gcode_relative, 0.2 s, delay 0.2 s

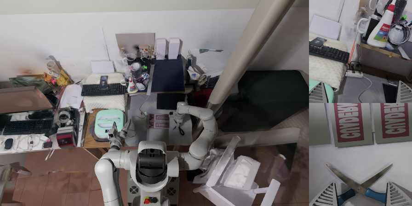R 485 -217 29, -2 0 -100, 100 -9 -2, 84. L 346 245 362, 94 -4 -34, 8 -95 31, 119. Camera -183 -16 1597, 49 1 -87, 3 -100 0

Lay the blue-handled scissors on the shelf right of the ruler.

T1 G91 G1 X0.3 Y0.2 Z-2.8 A0.0 B0.0 C0.0 S85.2
T2 G91 G1 X0.0 Y0.0 Z0.0 A0.0 B0.0 C0.0 S119.3
